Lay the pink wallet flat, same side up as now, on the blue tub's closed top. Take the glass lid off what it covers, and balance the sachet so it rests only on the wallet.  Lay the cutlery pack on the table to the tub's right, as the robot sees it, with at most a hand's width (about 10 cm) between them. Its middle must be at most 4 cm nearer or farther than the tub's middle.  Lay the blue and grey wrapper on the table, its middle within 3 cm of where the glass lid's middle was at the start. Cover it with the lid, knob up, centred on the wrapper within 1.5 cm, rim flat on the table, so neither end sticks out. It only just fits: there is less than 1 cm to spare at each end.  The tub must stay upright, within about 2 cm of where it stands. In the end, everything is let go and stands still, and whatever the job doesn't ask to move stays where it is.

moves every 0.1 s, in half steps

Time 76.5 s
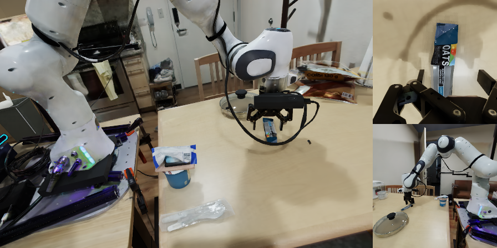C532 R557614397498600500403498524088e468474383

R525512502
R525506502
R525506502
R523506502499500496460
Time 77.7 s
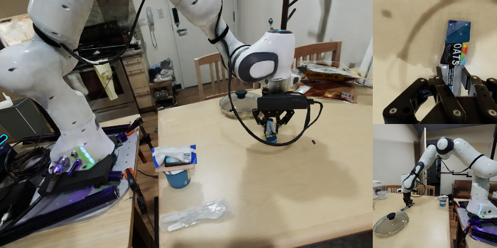C532 R561616397500600500403500523035e470477383

R496498499500500500464
R496498499500500500464
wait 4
R496476501
R496454501
R496432501
R492416499
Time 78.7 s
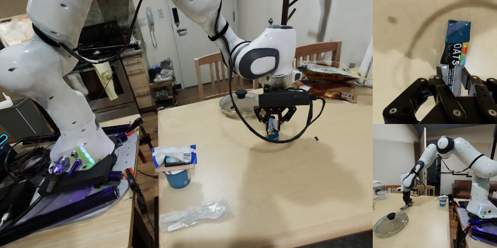C532 R563611397502600500403502523035e469475383

R483432500
R478454501
R474476502500500506490
R473490503502500507490
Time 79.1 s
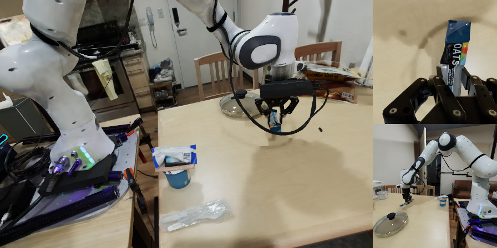C532 R563605396503600499403503523035e466471383

R475494504502500507490
R478492503502500505490
R483490505
R489490502
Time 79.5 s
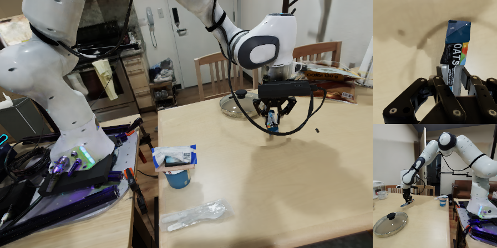C532 R561605397501600499403501523035e466470383

R493492502
R497496501
hold
hold
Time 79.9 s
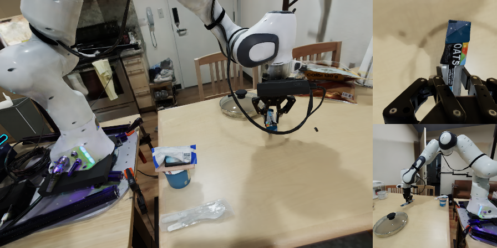C532 R560604397500600500403500523035e465469383

R501504503
R503502503
R504502501
R504502501
R504502501
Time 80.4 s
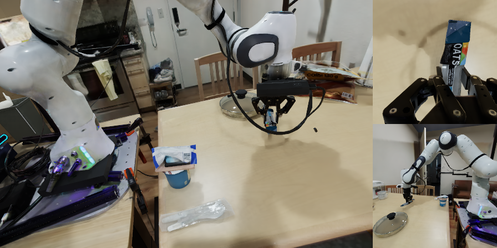C532 R560604397500600500403500524035e465469382

R504502499
R504502499
R504502499
R504502499
R504502499
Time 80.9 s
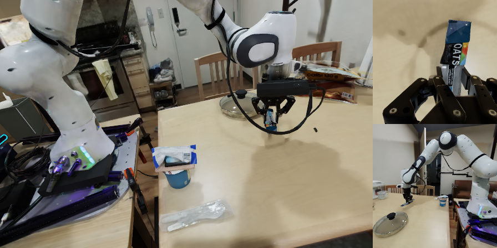C532 R560604397500600500403500523035e465469383

R504502499
R504502499
R504502499
R485488505
R466476512
R440472521
R414470529
R398470532
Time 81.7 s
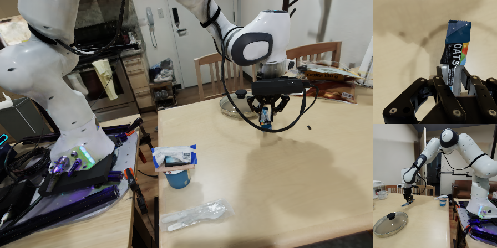C532 R555602400499600501402499522035e462466383

R387474532
R383478531496506499490
R384480529496506499490
R384482529497506497490
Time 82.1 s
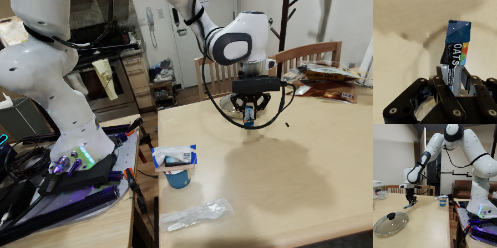C532 R541601405498600501402498521035e456458385

R386484528497506497490
R387484526499506497490
R387484526499504497490
R386486528497504497490
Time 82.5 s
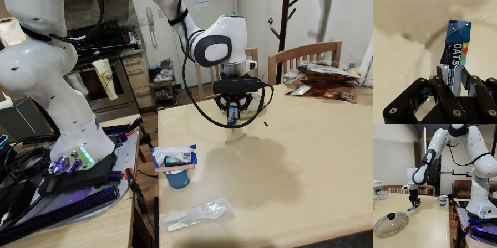C532 R527602410498600501402498521035e450453387

R389486527498506495490
R390492529498506495490
R391496527498504495490
R393500526
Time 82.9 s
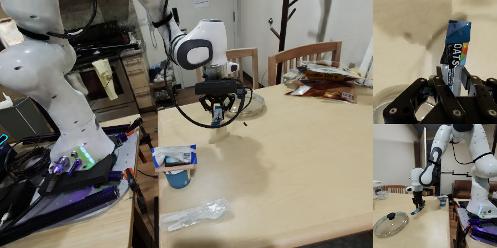C532 R513603415498600501402498522035e445449389

R401512523
R416520517
R430524513
R444522508
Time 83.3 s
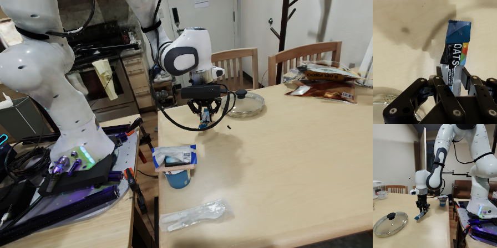C532 R501606418498600501403498522035e443448391

R463514502
R477518500
R486522497
R490526499
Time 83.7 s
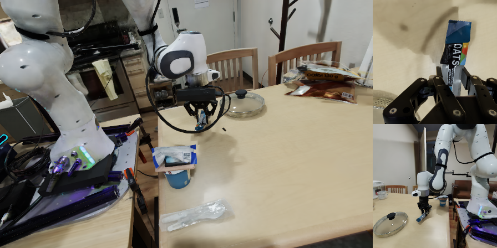C532 R498609418499600501403499523035e443448393

R490528499
R491522501
R493520502
R497520503
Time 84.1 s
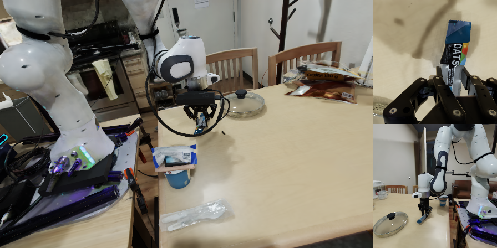C532 R497612418499600501403499523035e446450393

R497520503
R499518504
R501514504
R501510503
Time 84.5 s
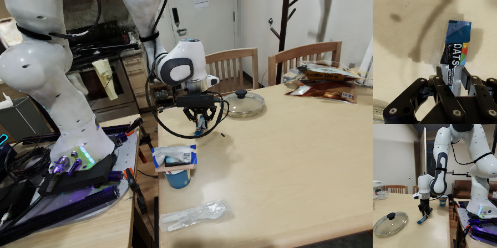C532 R497614418499600501403499523035e447451394

R503506503
R503504503
R502502505499502497524
R501504504499502497524
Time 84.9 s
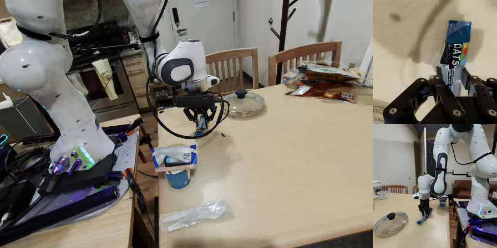C532 R497614418499600500403499523039e447452394

R501504504499502497524
R499504502499502497518
R500502500500500500509
hold
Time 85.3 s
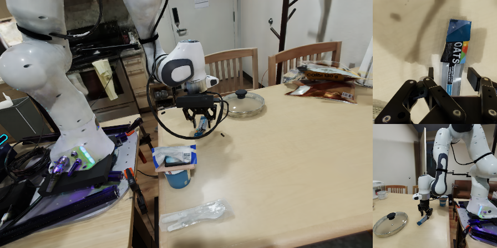C532 R497615419500600500403500523060e447452395

hold
hold
hold
hold
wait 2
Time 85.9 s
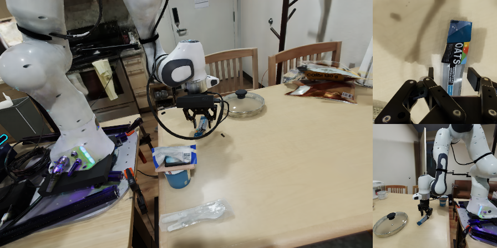C532 R497615418500600500403500524060e448452395

hold
hold
hold
hold
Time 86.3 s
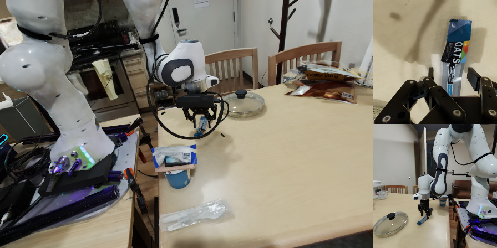C532 R497615419500600500403500524060e448452394

hold
hold
R503472503
R508446507
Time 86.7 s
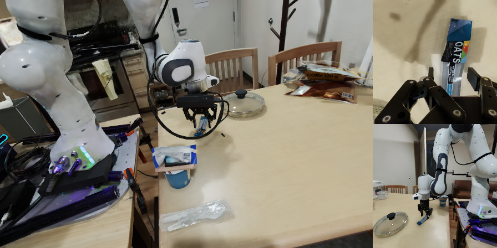C532 R497614419500600500403500523060e447451394

R539420527500502500528
R565400544498502499528
R579410553500502500525
R579428559500502500516
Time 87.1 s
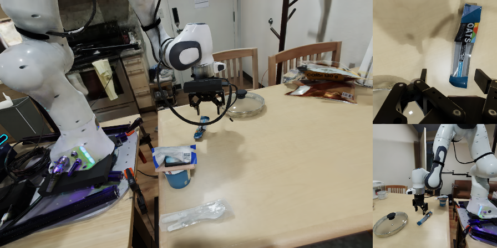C532 R507602424501600499402501522084e443448393

R572450559502504501507
R548474544
R549482547503504503500
R553486555502504505500
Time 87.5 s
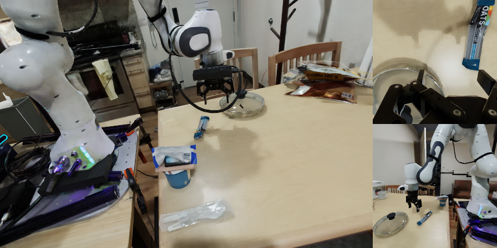C532 R517596430502600499402502522088e443448393

R565484563502504505500
R552490556503504503500
R555490560503504503500
R557488562502506505500
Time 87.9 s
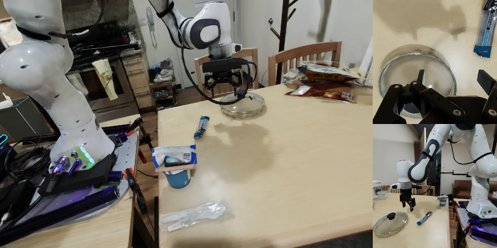C532 R526592436502600499402502521088e446451395

R565484567502506505500
R554488559503506503500
R555490562503506503500
R551494560503508503500
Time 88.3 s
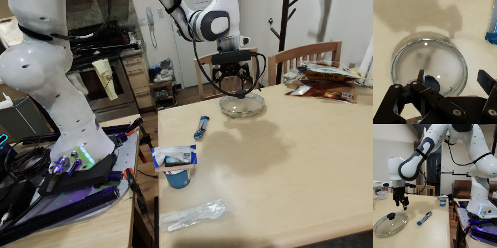C532 R535589442502600499402502520088e449454397

R551494560502508505500
R548496557502508505500
R539500552503508503500
R528510546503508503500
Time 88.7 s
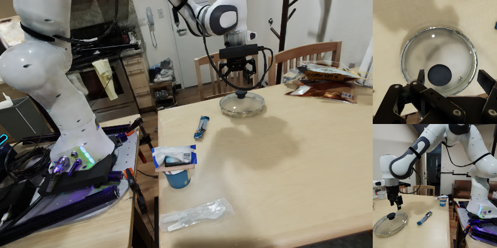C532 R542586447502600499402502521088e453458399

R520520541503506503500
R515524535503506503500
R512524532503506503500
R511522529503506503500
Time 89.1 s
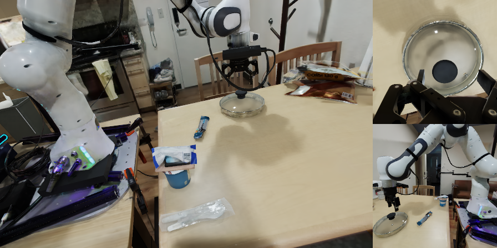C532 R545589449501600499402502521088e455461400

R509520529503506503500
R508518530501506503500
R505514529501506503500
R502512526501506503500
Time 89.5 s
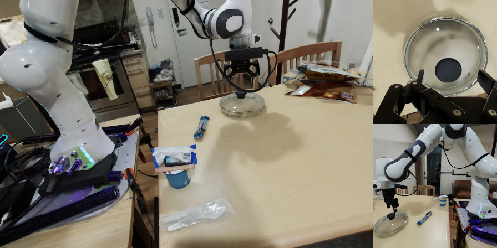C532 R546591450501600500402501521088e457463401

R499508521501506503500
R498506518501506503500
R498506518501506503500
R496504518501506503500
